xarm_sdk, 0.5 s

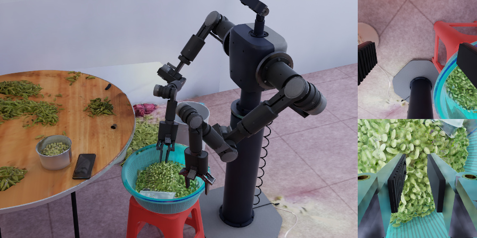R 469 32 -114, 24 22 -95, 95 -23 19, 22. L 453 418 30, -5 2 -100, 66 -75 -5, 75. Camera 919 1472 1157, -29 -77 -56, -94 35 0
right.set_servo_cartesian([469.3, 31.6, -113.7, 168.5, -15.3, 79.2])
right.set_gripper_position(246)
left.set_servo_cartesian([452.9, 417.9, 30.1, -177.4, 1.5, 41.7])
left.set_gripper_position(850)

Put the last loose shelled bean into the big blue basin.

right.set_servo_cartesian([447.7, 15.9, -36.9, 168.3, -15.7, 79.6])
right.set_gripper_position(263)
left.set_servo_cartesian([452.8, 417.8, 30.3, -177.4, 1.5, 41.7])
